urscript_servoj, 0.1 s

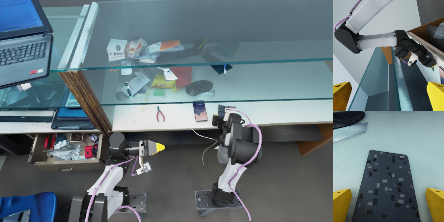R joints -17 106 33 43 -6 -4, 416 -328 12, 86 -15 -50, -17 -99 0, 91. L joints -8 61 16 42 82 114, 179 28 189, 0 -100 -1, 36 0 -93, 93. Camera -132 -1 956, 54 0 -84, -4 -100 -3
servoj([-0.2900, 1.8505, 0.5825, 0.7474, -0.1084, -0.0630]) # right
rq_move(4) # right
servoj([-0.1416, 1.0563, 0.2734, 0.7289, 1.4236, 1.9929]) # left
rq_move(1) # left

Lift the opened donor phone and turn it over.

rq_move(2) # right
